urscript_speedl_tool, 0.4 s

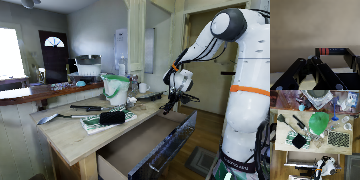R 237 423 915, -35 93 9, -58 -14 -80, 50. Camera 403, 0 26 97, 100 0 0

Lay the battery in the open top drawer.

speedl(in_tool([0.030, -0.008, 0.125, 0.01, 0.01, 0.00]), a=5)
rq_move(226)
